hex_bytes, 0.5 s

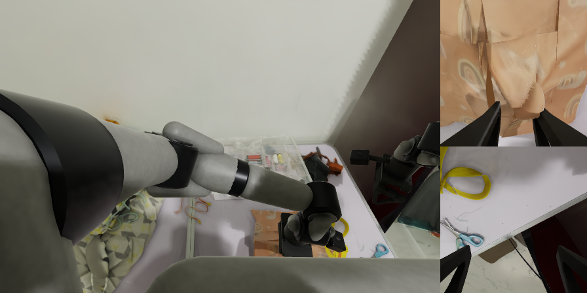R 453 523 340, 0 100 0, 50 0 86, 83. L 183 598 207, -1 100 0, -15 -1 -99, 29. Base. Camera 665, 1 72 70, 100 -1 0

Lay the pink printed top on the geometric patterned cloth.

8008008008008008001038228195E77E08207FEFFF800800800
